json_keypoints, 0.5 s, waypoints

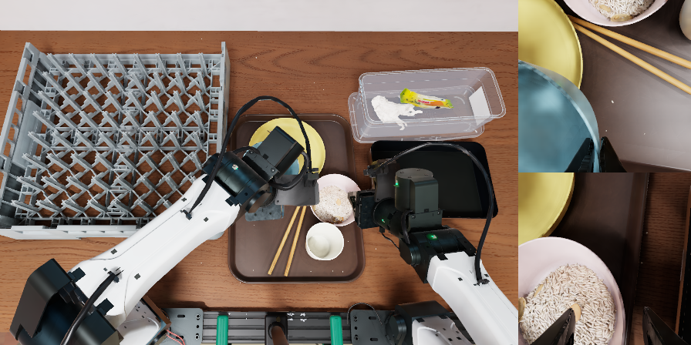R 267 -184 64, 55 27 -79, 17 -96 -21, 40. L 251 10 124, 20 -24 -95, -98 -6 -19, 4. Camera 63 33 793, 33 0 -94, 1 -100 0
{"right": {"points": [200.2, -215.8, 158.9, 261.5, -154.6, 70.6, 271.8, -212.8, 58.1]}, "left": {"points": [227.5, 38.9, 237.9, 239.8, 9.4, 121.7, 263.0, 10.9, 126.2]}}

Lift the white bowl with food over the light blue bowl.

{"right": {"points": [207.1, -215.6, 142.9, 269.1, -159.6, 51.7, 275.2, -218.3, 39.7]}, "left": {"points": [307.6, -4.4, 189.4, 319.1, -33.0, 73.0, 338.7, -32.0, 76.5]}}
